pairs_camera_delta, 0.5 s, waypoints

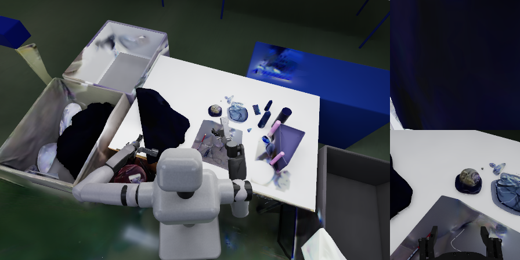R 159 -6 1366, -17 -42 89, 98 -14 12, 70. L -378 52 1482, 2 -31 95, -38 88 29, 0. Camera 1363, 2 -48 -88

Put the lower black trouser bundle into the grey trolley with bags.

L: position x=-21 y=+12 z=-43 rotation rx=+9.8 ry=+7.3 rz=-4.1 grip=+13
